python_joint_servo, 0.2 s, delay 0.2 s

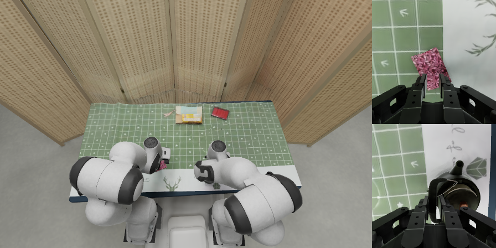R joints 5 -15 19 -175 15 160 57, 276 -157 90, 0 0 -100, -100 4 0, 16. L joints -5 -6 -10 -173 -3 167 32, 297 176 67, 0 0 -100, -100 -1 0, 20. Camera -87 -7 1261, 49 1 -87, 3 -100 0
right.servo_j([0.079, -0.268, 0.337, -3.058, 0.259, 2.797, 0.986])
right.gripper.move(0.016)
left.servo_j([-0.086, -0.107, -0.180, -3.014, -0.056, 2.910, 0.560])
left.gripper.move(0.020)

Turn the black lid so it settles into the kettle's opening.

right.servo_j([0.034, -0.467, 0.441, -3.062, 0.374, 2.586, 0.935])
right.gripper.move(0.024)
